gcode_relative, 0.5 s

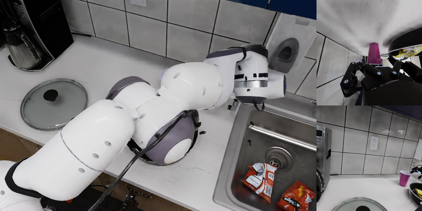R 667 -179 92, 9 85 -52, -100 8 -4, 87. Camera -6 -304 873, 56 23 -80, 38 -93 0

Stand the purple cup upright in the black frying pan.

G91 G1 X1.7 Y0.2 Z-1.9 A0.6 B0.0 C-0.2 S87.4
